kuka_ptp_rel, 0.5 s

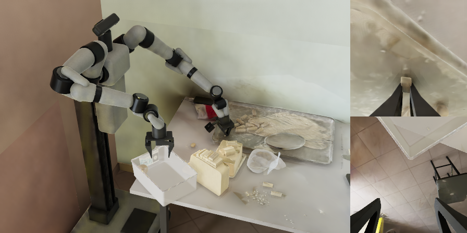R joints -70 85 -75 -124 -15 11 -70, 359 -296 274, 7 -13 -99, 92 38 1, 66. L joints -36 35 -47 -64 -64 -24 -53, 507 279 15, 16 15 -98, -65 76 1, 8. Camera 849 -1448 1317, -29 77 -56, 94 35 0

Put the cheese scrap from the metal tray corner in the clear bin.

R: GRIP(66.3)
L: PTP_REL {A1 -5.90, A2 8.91, A3 -5.99, A4 -14.74, A5 6.89, A6 -4.81, A7 -4.00}
L: GRIP(3.0)
